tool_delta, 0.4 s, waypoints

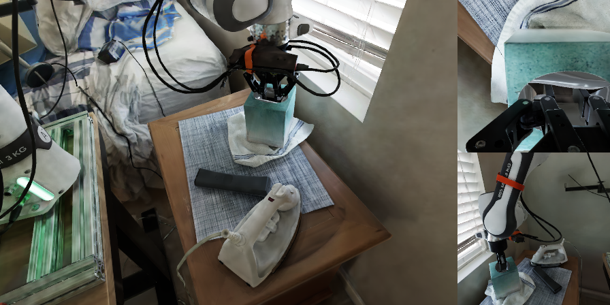R 61 420 553, -1 100 1, -93 -1 38, 27. Camera 551, -9 74 67, 99 12 0

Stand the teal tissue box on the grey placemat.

R502499500501501500535
